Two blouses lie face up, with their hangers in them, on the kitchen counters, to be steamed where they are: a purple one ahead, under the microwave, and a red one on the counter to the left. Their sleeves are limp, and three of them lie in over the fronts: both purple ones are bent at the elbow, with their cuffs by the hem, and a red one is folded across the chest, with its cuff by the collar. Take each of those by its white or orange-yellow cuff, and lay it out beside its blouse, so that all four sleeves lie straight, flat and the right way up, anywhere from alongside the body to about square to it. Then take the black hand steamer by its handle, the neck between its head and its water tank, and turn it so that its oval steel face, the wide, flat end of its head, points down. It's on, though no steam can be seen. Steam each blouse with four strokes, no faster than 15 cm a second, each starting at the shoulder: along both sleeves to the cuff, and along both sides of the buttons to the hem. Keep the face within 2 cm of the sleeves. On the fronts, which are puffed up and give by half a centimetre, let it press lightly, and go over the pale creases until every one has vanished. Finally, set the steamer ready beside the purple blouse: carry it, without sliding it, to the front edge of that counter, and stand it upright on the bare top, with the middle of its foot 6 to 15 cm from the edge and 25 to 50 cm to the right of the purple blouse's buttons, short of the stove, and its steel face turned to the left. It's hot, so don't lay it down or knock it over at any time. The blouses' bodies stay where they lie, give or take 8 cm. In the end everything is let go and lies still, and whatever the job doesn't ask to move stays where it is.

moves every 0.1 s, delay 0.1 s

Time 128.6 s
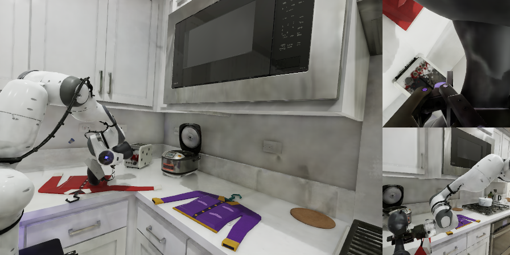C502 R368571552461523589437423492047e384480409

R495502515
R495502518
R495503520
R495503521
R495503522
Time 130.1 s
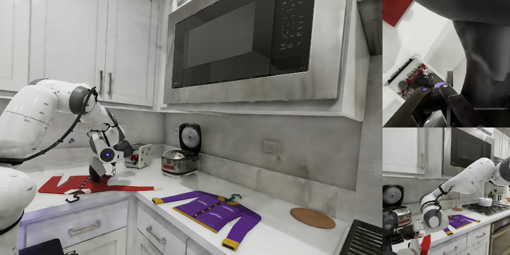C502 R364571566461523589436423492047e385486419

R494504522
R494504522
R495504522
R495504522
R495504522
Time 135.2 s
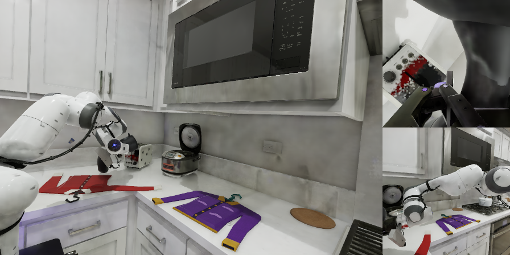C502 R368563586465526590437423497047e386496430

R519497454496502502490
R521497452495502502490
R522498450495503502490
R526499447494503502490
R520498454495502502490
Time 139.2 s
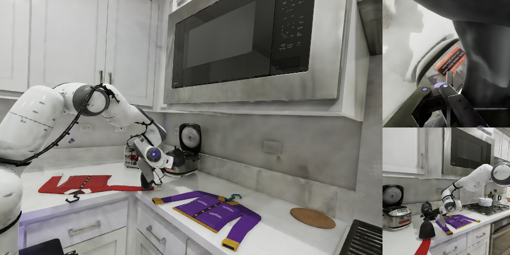C502 R459575548494537593439425526047e405489412

R543501509499502504490
R538500510499502504490
R529499509499502504490
R524498507499502503490
R516477504499502502490
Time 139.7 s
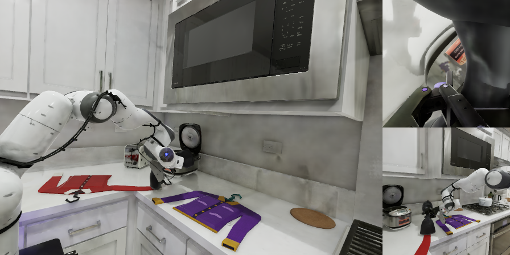C502 R472575551494538592441424527047e409493415

R511457502
R507459500
R504468497
R502482494499502502490
R501494493498502502490
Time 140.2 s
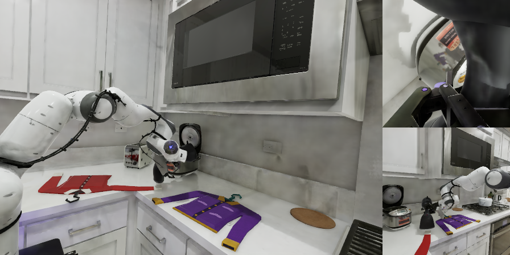C502 R474564553494537593441424526047e409493415

R501499492498502502490
R501499493498502502490
R501499493498502502490
R499498494
R498497495
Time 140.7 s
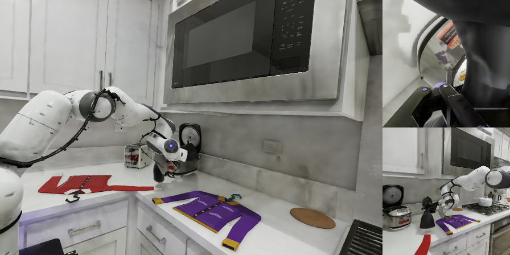C502 R475564552494538592443423528047e408492415

R497497496
R498498497
R499500498
hold
R501502500
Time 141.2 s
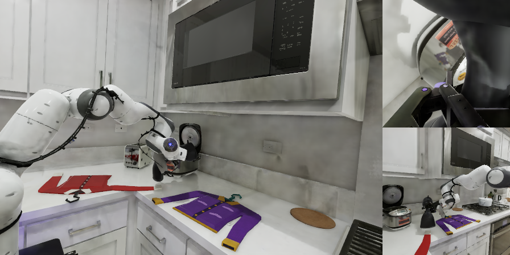C502 R474563551494538592443423528047e407491414

R502502501
R502501501
R501500502
R501500502
R516501498501503500490
R531501495501506500490
R544502492501508500490
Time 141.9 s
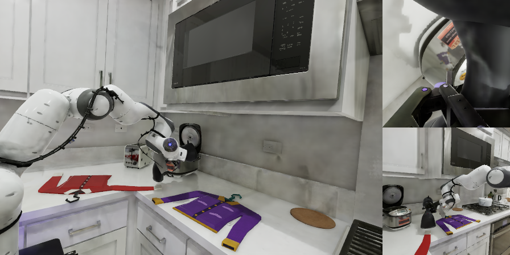C502 R476564550496539592443423530047e408491414

R540501494501507501490
R544501496502508501490
R547502498502509501490
R552503498502510501490
R542503502503508501490
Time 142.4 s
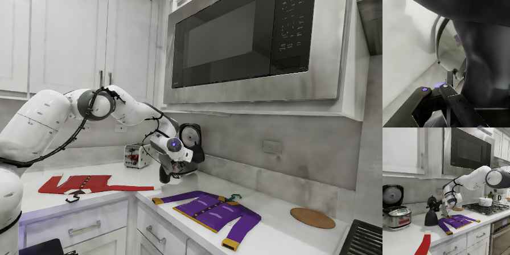C502 R490564544505540591446424537047e410493414

R545503501503508501490
R548503500503509501490
R553503498503510501490
R544502500503508501490
R546503500503509501490
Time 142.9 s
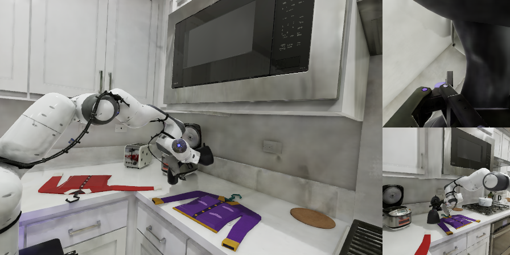C502 R504565541514540590451424542047e414496415

R549503499503510501490
R554504498503511500490
R543503500503508500490
R546504499503508500490
R548504498503509500490
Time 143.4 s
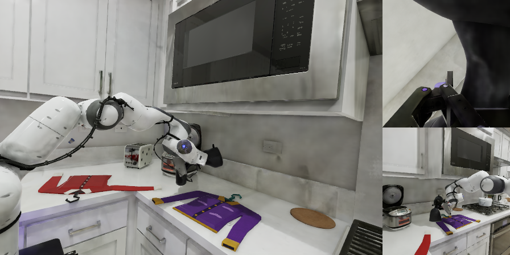C502 R517565538523540589455423546047e417501417

R554505496502511500490
R544505498502508500490
R546506498502508500490
R548506496502509500490
R554507494501510500490
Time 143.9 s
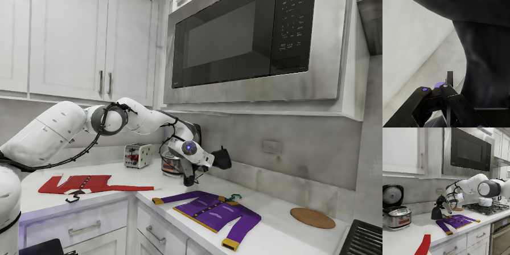C502 R531565534532540586462422550047e421506419

R556508493501510499490
R553510494501509499490
R548510496502508499490
R538510499502506499490
R530513502501505498490
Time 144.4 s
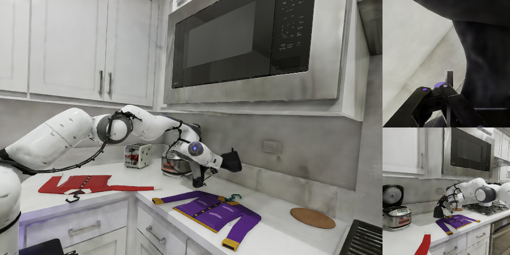C502 R546567530540540582468422554047e425514421

R524515503501504498490
R521516503501503498490
R518514502
R515514501
R514513501
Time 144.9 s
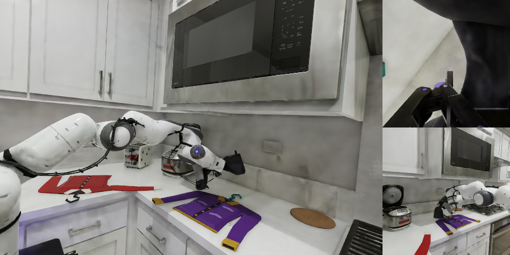C502 R549570530542540581469422554047e428519422

R512514501
R511514501
R511515501
R511512501
R511509501
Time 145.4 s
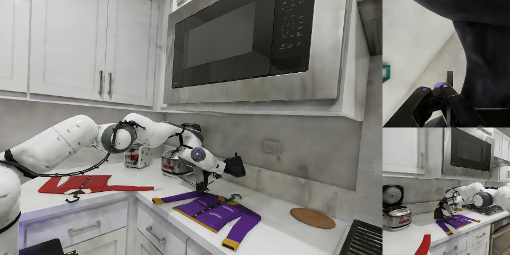C502 R550574530542541581470422555047e428521423

R511506501502501498490
R511504501502501498490
R509503501
R507501501
R504499502
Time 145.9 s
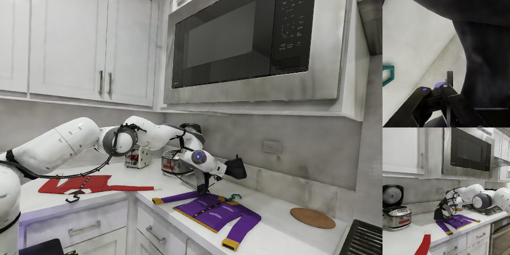C502 R552576530543540581470422555047e430524423

R501497502
R499496502
R498497501
R498499500
R498501499
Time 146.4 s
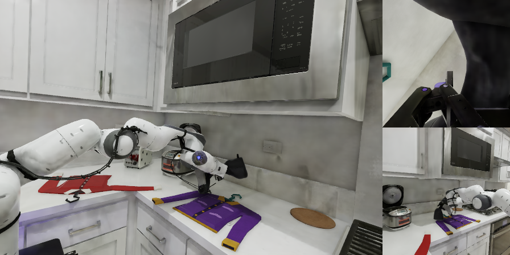C502 R553575531544538581468422554047e430525423

R498502499
R498502499
R490503495500499500490
R481504492501498499490
R472504487501497500490
R465501482500496501490
R460497478499495502490
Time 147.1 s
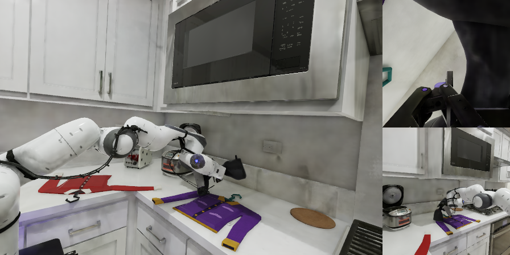C502 R550577530544536582466421552047e429522422

R455495476498494503490
R452495476498494504490
R450495476499494504490
R450496476499494504490
R450496475499493504490
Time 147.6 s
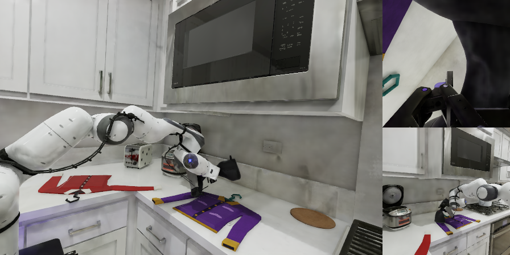C502 R539577524541538583466422553047e426509417

R451496474500493504490
R451495474500494504490
R452494473500494504490
R452494473500494504490
R451493473501494503490
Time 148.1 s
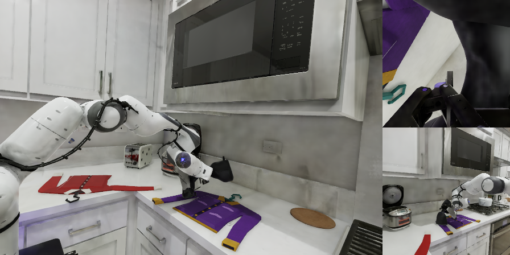C502 R527578518536542583466423553047e420499411

R451493473501495503490
R451491472502495502490
R451491472502495502490
R451490471502495502490
R451489471503495502490
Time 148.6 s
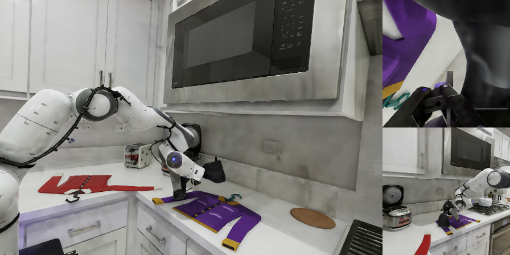C502 R515578512533543584465423553047e414490405

R451488470503495501490
R451487470503495501490
R450486470504495500490
R450485470504495499490
R453486471505496499490
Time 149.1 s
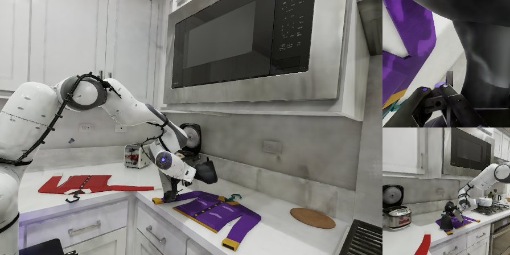C502 R502578504530542585463423551047e407483399

R457486473505496499490
R463487476505497500490
R469488479504498500490
R478474484503498501490
R485458489503498501490
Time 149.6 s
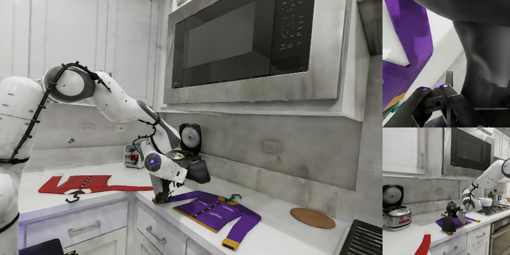C502 R493576499529541586460423550047e401479394

R504457494504500500490
R519462496504503500490
R525473497503504501490
R534485500503504501490
R541492504502505501490
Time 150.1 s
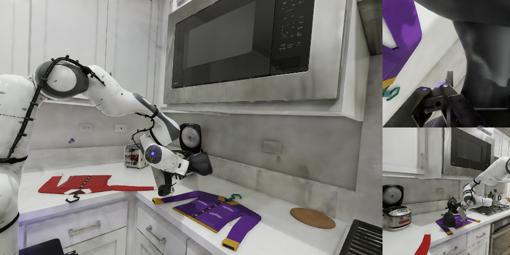C502 R498565498532537587459423548047e400478392

R548497507502505501490
R538500507502504502490
R540500508502504502490
R543499508502505502490
R549496509503506501490
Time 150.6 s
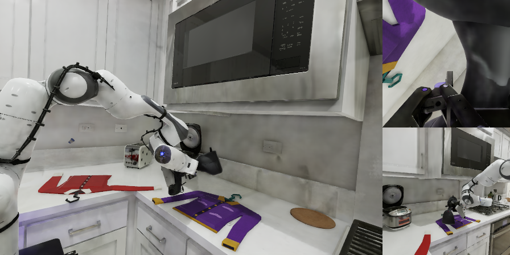C502 R512565501538536585460423550047e406482396

R554495510503506500490
R556495510503506500490
R557496511503507500490
R557496511503507500490
R557496512503507500490
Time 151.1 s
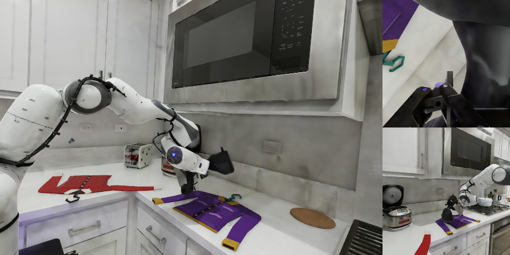C502 R529564504545534583462423552047e415489402

R557496512504507500490
R557497512504506500490
R558497512503506499490
R557497512503506499490
R556500512502506499490
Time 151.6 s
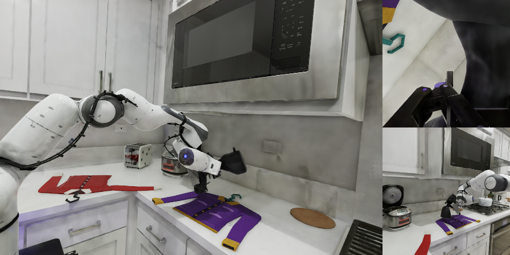C502 R547563507552530580464423552047e423500408

R552503512502506499490
R546505511502505499490
R534504509502503500490
R526507508
R520508507501502500490
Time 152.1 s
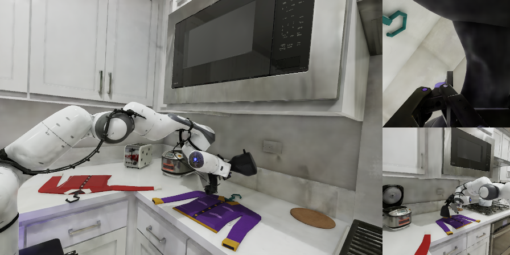C502 R560565510556528578466422553047e430511413

R517509505
R514506504
R510506503
R508505502
R506505501
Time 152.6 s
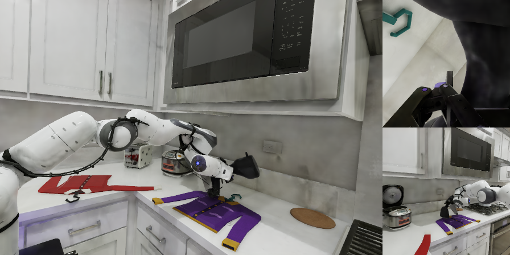C502 R564569511557528577466422554047e432517415

R506506501
R505507501
R505505500
R505502500
R505499500
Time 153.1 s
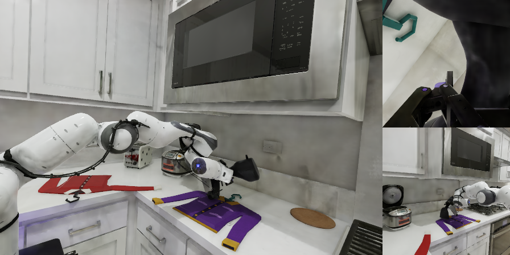C502 R564573511557529577468422554047e433519416

R505496500
R505495500
R505496500
R504497500
R502499501
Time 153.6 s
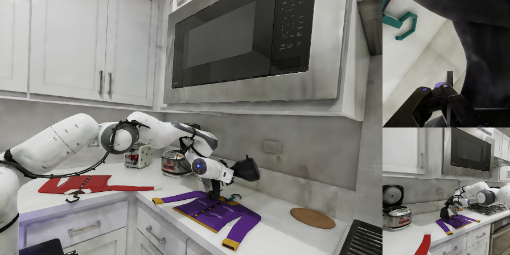C502 R565572511558528577467422554047e433519416

hold
R499501502
R499500502
R499500502
hold
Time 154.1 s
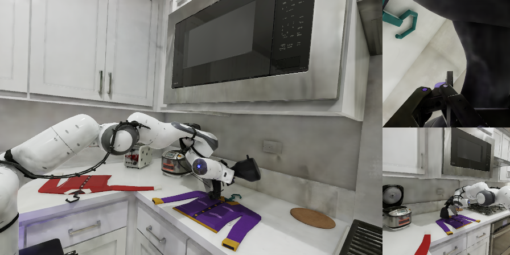C502 R565572511558528577467422553047e433520416

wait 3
R499502500
R500504499
R500505499
R500506499
R500505499
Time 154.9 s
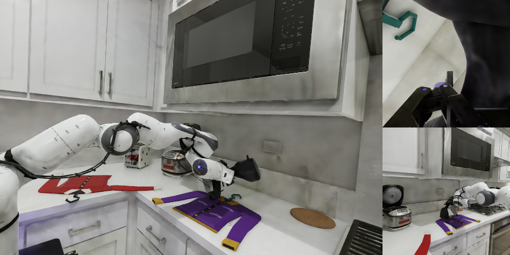C502 R565573511557528577467422553047e434520416

R500503500
R499503500
R499503500
R499503500
R499503500
R499503500
R499503500
R499503500
R499502500
R499502500
hold
R497500498
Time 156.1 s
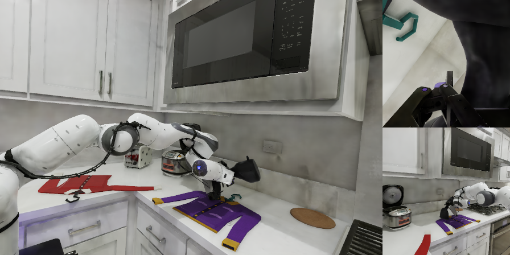C502 R565573511557528577467422553047e434520416

R495498497500499499490
R492497493
R488497490499498500490
R484497485
R480497480
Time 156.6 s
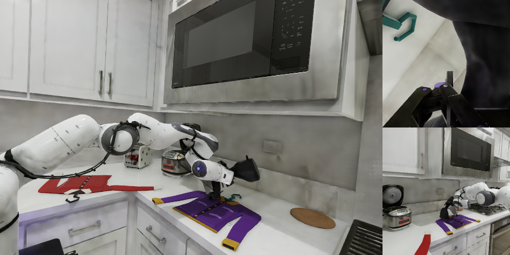C502 R564573511557526578465422552047e433519415

R477498476499498501490
R474499474
R472498474499498502490
R471498473499498502490
R469498474499498502490
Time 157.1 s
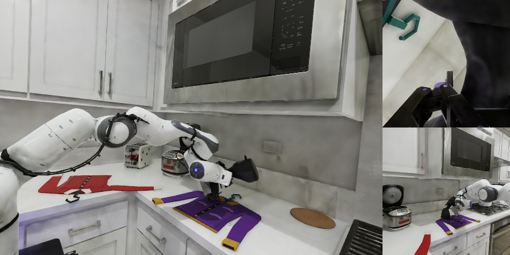C502 R560572506557526578464422552047e431512412

R468498474499498502490
R467498475499498502490
R467498475499498502490
R467497475
R467497475
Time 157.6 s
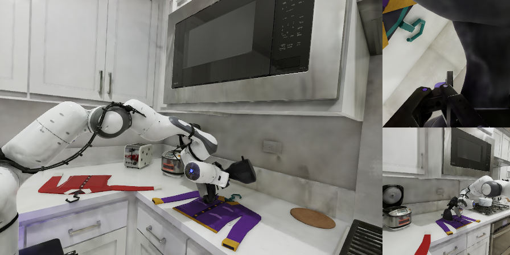C502 R555572500556526579464423552047e428504408

R467497474
R467497474
R467496474
R466496474
R466496474
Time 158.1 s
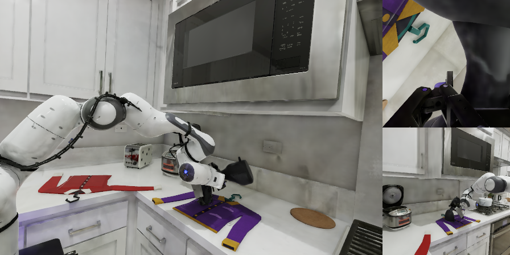C502 R549573494556527579464423552047e424498404

R466496474
R466496474
R467496474
R467496474
R467495474
